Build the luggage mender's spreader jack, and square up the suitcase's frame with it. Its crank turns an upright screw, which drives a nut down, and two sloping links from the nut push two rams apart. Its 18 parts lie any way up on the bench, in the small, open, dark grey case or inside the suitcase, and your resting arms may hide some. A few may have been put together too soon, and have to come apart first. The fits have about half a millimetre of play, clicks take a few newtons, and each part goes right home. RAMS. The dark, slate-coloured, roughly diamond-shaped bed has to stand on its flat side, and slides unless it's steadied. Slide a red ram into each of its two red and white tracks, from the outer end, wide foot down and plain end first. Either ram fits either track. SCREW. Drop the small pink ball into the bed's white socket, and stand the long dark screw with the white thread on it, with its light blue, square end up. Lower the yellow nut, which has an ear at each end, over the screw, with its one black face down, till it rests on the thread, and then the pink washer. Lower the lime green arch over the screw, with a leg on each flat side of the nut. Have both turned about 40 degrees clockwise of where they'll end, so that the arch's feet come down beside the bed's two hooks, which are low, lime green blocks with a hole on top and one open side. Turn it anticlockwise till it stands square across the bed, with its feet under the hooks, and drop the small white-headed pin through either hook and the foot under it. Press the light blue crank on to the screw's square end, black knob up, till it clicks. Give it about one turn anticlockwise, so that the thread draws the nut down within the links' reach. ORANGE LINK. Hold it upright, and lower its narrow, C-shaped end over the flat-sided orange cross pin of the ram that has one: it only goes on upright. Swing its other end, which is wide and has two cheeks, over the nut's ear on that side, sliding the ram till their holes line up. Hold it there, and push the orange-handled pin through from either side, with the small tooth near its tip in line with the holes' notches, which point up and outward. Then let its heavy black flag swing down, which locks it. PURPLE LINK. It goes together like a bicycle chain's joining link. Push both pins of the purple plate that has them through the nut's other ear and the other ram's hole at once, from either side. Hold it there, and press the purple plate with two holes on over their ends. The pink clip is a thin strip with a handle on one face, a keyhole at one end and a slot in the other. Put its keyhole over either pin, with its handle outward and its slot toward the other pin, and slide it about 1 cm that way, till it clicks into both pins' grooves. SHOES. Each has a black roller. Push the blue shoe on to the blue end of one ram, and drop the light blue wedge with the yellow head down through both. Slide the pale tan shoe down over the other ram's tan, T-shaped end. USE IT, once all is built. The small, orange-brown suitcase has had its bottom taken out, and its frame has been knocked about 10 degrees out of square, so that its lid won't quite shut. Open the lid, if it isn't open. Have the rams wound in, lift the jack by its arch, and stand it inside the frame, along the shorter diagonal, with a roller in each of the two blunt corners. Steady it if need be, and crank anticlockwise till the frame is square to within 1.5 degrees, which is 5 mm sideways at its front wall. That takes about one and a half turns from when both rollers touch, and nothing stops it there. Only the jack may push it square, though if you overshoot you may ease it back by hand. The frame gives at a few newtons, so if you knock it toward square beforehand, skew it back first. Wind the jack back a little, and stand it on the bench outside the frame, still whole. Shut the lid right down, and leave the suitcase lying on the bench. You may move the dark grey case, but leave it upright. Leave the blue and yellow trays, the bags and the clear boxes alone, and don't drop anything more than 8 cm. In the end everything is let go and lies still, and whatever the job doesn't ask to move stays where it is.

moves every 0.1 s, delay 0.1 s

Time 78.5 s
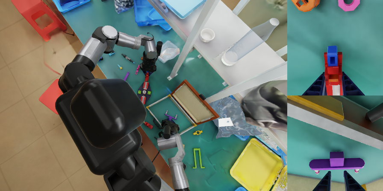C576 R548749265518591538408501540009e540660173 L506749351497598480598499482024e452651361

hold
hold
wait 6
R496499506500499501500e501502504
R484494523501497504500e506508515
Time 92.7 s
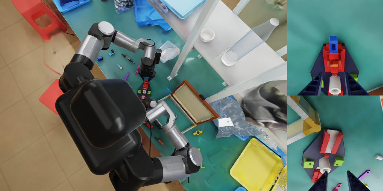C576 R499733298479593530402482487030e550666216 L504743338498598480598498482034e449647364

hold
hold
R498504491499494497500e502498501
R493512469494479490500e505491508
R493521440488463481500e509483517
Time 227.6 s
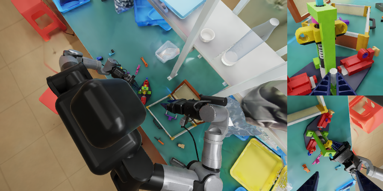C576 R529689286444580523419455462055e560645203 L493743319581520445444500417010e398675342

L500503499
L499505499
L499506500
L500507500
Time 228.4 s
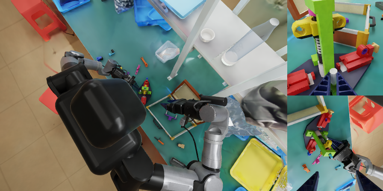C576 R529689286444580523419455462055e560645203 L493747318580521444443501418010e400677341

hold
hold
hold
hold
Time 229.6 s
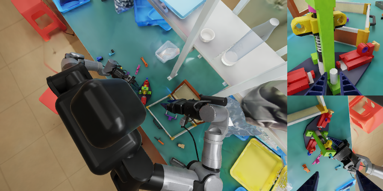C576 R529689286444580523419455462055e560645203 L493746319581520444443500418020e398676340

L490477508500500500540
L492472505500500500540
L496463501500500500538
L499457499500500500519
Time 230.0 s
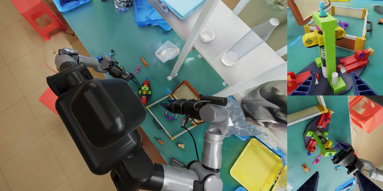C576 R529689286444580523419455462055e560645203 L489735322581521445444499417063e392668344

L501452498500500499507
L501452497
L500472497
L500491498
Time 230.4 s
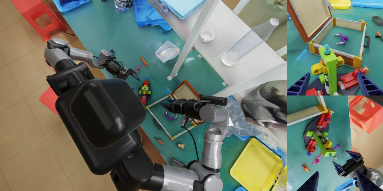C576 R529689286444580523419455462055e560645203 L490719321581520445444500417070e386657347

hold
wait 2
L500500500501501499500e501500500
L499501500503502498500e501500501
L498502501506503497500e501500501
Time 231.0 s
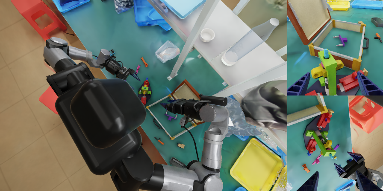C576 R529689286444580523419455462055e560645203 L489719322581520445443502418070e386656348

L497504502510505496500e501500501
L497505503513507495500e502500502
L497505505516508493500e502500502
L496506506518509492500e502499502
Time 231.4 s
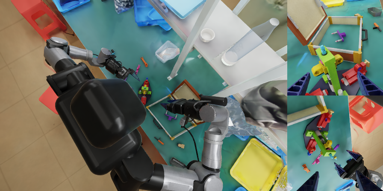C576 R529689286444580523419455462055e560645203 L488721322577525441436521426070e386656348

L494508507520510491500e503499503
L493509509523512490500e503499503
L492511511524514489500e504500503
L492512513525515489500e505500504
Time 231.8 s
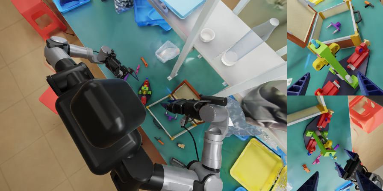C576 R529689286444580523419455462055e560645203 L485725325570534438431551449070e387656349

L490514515527516489500e504499504
L489514516528518488500e504499504
L488515519528520488500e505499504
L487515522528521489500e505499505
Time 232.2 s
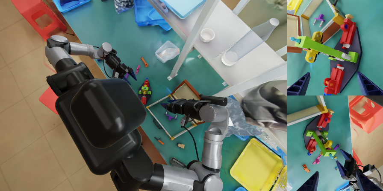C576 R529689286444580523419455462055e560645203 L480731331561548437434575494070e389655351

L486515525528521489500e505498505
L485516527528523489500e505498504
L484516528528524491500e505499504
L484515531527524491500e504498504
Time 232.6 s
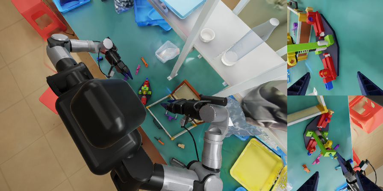C576 R529689286444580523419455462055e560645203 L473739342548565442453575546070e391655352

L482514533526525492500e505498504
L480513535525526494500e505498504
L480511536524527494500e505498504
L480509538523526495500e504498504
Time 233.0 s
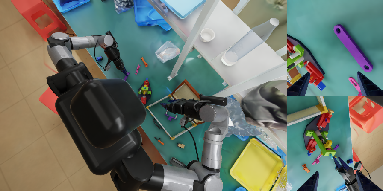C576 R529689286444580523419455462055e560645203 L465744355535581453487554583070e393654354

L479508538521526497500e504497504
L479506538520526498500e505498504
L478504538519525499500e504498504
L478502537517524501500e504498504
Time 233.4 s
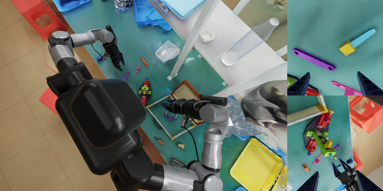C576 R529689286444580523419455462055e560645203 L455748370523592468523527593070e394654355

L478500536515524502500e505498504
L479498535513523502500e505498504
L479497534512521503500e504498503
L480497531511519504500e503498503
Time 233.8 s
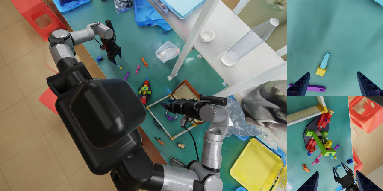C576 R529689286444580523419455462055e560645203 L446748385510598481553510584070e396653356

L482496528509517504500e503498503
L483495525508516504500e503498502
L485494523507514504500e502498502
L486494519505512503500e502498502
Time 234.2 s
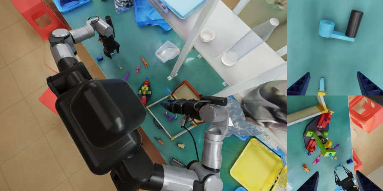C576 R529689286444580523419455462055e560645203 L438747395501600492571505570070e397652357

L488495517504510503500e502499502
L490496513503508503500e502499501
L495496509502506502500e501499501
L497497505501503501500e500499500
